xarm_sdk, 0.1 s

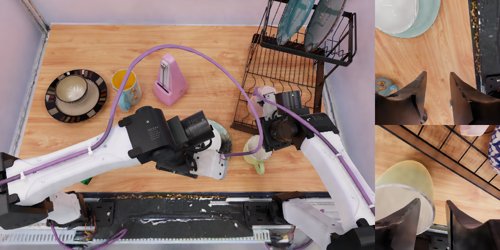R 204 -284 94, 30 5 -95, 30 -95 5, 32. L 127 10 199, 2 -26 -97, -96 25 -9, 30. Camera -28 -12 819, 37 -2 -93, -1 -100 2
right.set_servo_cartesian([204.1, -283.6, 94.2, 176.9, -17.7, 18.6])
right.set_gripper_position(314)
left.set_servo_cartesian([126.9, 9.7, 198.9, -174.7, -14.1, -105.8])
left.set_gripper_position(298)

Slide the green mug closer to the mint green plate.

right.set_servo_cartesian([205.9, -283.4, 103.9, 176.1, -17.6, 19.3])
right.set_gripper_position(313)
left.set_servo_cartesian([127.0, 9.7, 198.9, -174.7, -14.2, -105.8])
left.set_gripper_position(297)
